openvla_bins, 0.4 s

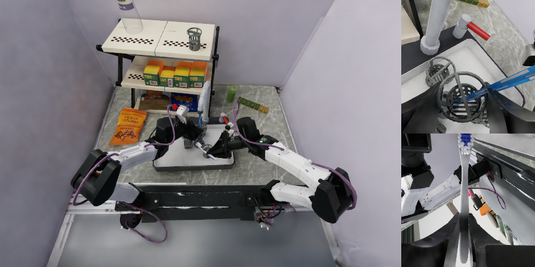R 40 82 726, -90 18 40, 39 72 57, 13. L -18 -29 827, 73 -44 53, 67 32 -67, 56. Camera 864, 2 -51 -86

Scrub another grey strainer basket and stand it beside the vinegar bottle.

116 118 147 129 128 128 0 127 128 128 128 128 127 44
